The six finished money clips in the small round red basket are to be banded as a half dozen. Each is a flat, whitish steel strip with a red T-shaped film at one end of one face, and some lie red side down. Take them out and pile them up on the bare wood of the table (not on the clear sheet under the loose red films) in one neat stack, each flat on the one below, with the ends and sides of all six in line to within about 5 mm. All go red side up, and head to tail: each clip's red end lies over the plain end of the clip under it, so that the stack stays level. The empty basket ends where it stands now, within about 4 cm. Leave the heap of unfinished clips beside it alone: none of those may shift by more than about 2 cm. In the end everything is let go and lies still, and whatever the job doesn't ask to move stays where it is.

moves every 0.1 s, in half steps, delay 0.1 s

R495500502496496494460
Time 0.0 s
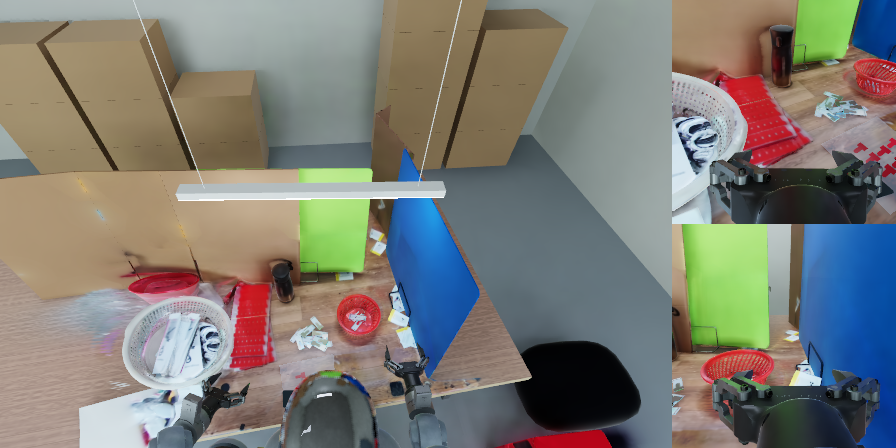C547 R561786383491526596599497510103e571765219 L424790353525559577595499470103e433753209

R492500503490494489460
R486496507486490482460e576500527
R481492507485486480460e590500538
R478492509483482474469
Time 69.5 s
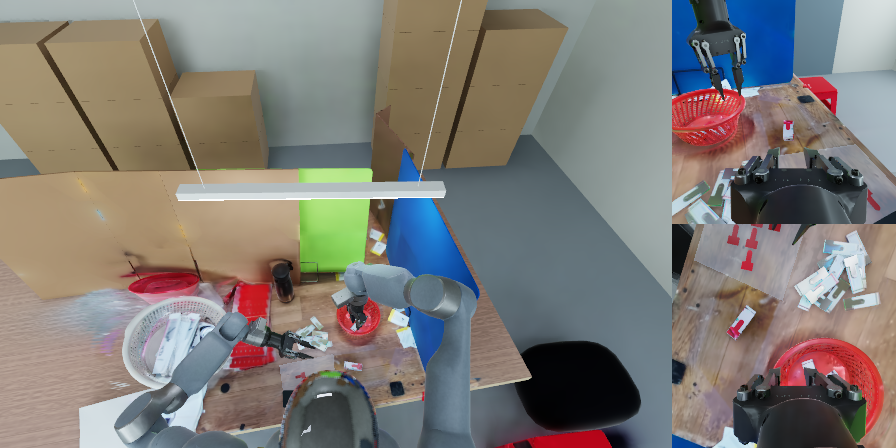C547 R521803405500600495444505583031e568672355 L486803376588546490489500401032e384746304

R515522553500480500500e519568516
R504526537498484504500
R501530531498478504500
R506532529499482502500
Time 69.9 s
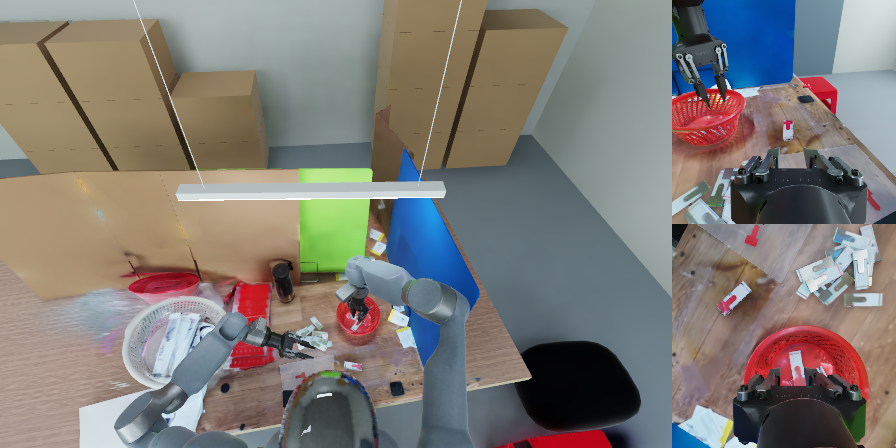C547 R523809413500600493430505572031e568682358 L486803376588546490489500401032e384746304

R510524525500486500500e506550507
R507522519500488500500e512548503
R500520509499492502500
R501516507500492500500
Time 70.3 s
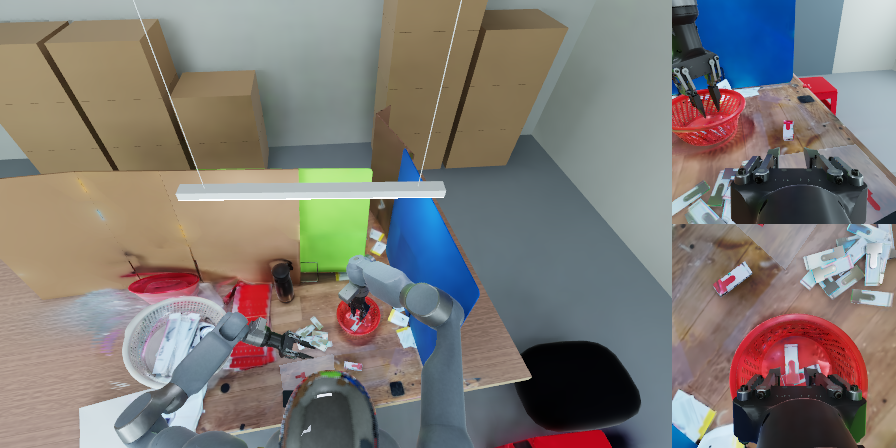C547 R524813416501600493425505565031e568690359 L486803376588546490489500401032e384746304

R501512507500492500500
R501514507500494500500e508532502
R503514508500494500500e511536501
R498516504499494502500
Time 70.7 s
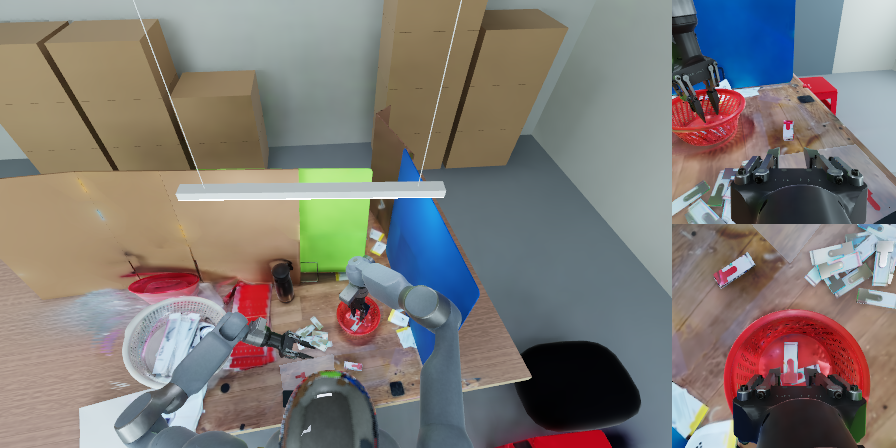C547 R524817417501600493421505560031e568694359 L486803376588546490489500401032e384746304

R502508505
R500502504
hold
hold
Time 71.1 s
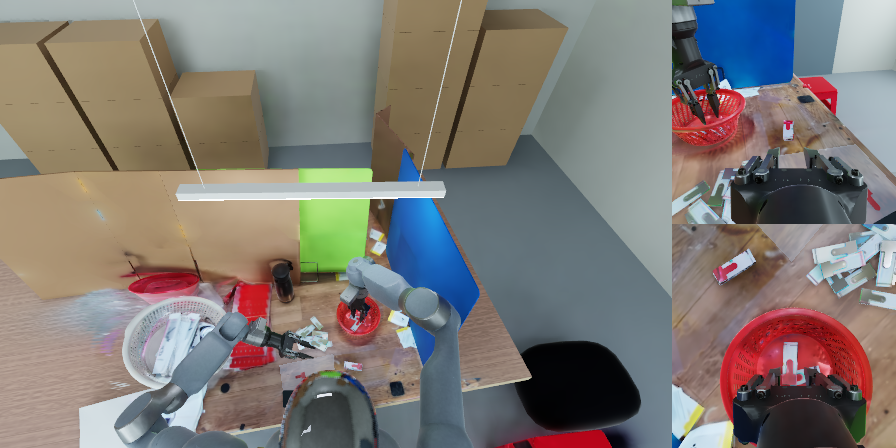C547 R524818418501600493420505559031e568697359 L486803376588546490489500401032e384746304

hold
R501504498496502503500
R501510494493502506500
R501508494494502504500
R502508496496504505500
R500510496496504505500e515528496
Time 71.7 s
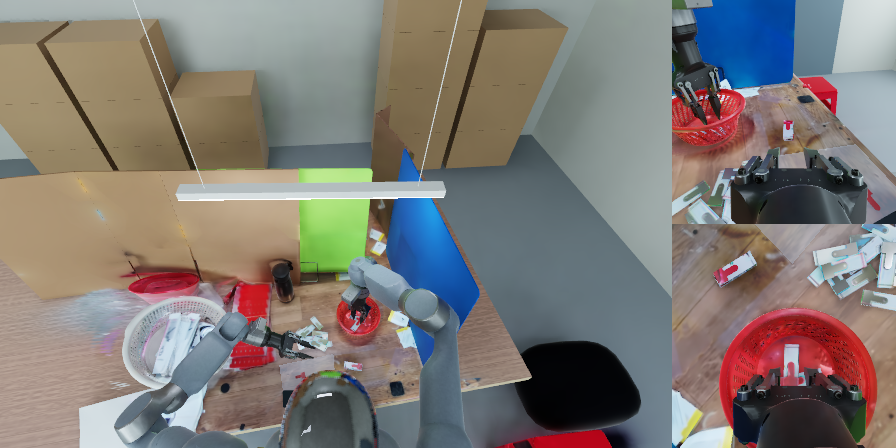C547 R524820417498599489420505560031e569700359 L486803376588546490489500401032e384746304

R503510495e515528496
R499512497
R500512500
R500508500
